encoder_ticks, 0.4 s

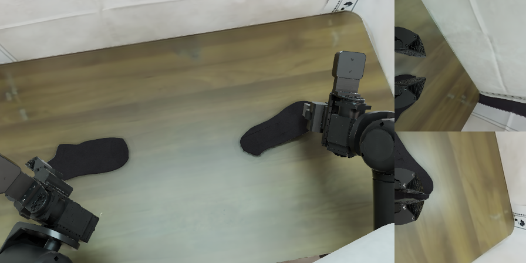R joints -13 0 -8 -107 -33 77 -38, 515 -270 57, 54 -17 -82, -30 -96 0, 9. L joints 7 22 -5 -118 61 23 72, 451 369 108, 58 51 -63, 72 -69 9, 33. Camera 156 65 880, 39 -7 -92, -17 -99 0
1906,2050,1958,826,1672,2922,1621,9,2130,2296,1996,708,2744,2313,2867,33

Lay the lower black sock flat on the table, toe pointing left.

1928,2046,1931,856,1606,2830,1523,0,2130,2296,1996,708,2744,2313,2867,34
